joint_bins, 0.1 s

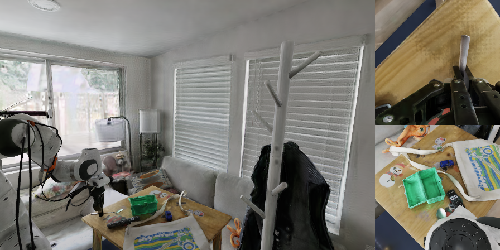R joints 6 -19 35 -150 5 136 72, 338 259 18, 11 -7 -99, 57 82 0, 7. Camera -54 -733 618, 71 70 -13, 70 -71 3

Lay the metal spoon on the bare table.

129 127 126 131 130 123 125 137
